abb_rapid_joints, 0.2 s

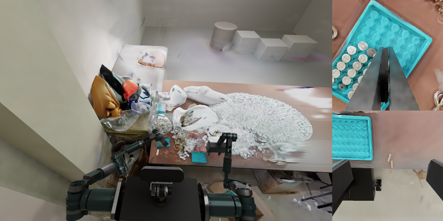R joints -72 73 99 -112 16 133 -5, 420 -418 124, -2 -2 -100, 3 -100 2, 80. L joints -127 -103 148 -62 -23 73 -4, 564 1 35, 21 -27 -94, -80 -60 0, 0. Camera -123 -5 1278, 66 0 -75, 3 -100 3
T_ROB_R: MoveAbsJ [-71.6,72.9,99.3,-111.9,16.0,133.3,-5.2], vmax, fine, tool0;
T_ROB_R: g_MoveTo 80.0;
T_ROB_L: MoveAbsJ [-127.4,-103.4,148.4,-62.0,-23.5,73.3,-4.1], vmax, fine, tool0;
T_ROB_L: g_MoveTo 0.0;

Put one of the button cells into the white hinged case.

T_ROB_L: MoveAbsJ [-127.2,-103.3,148.5,-62.0,-23.3,73.3,-4.4], vmax, fine, tool0;
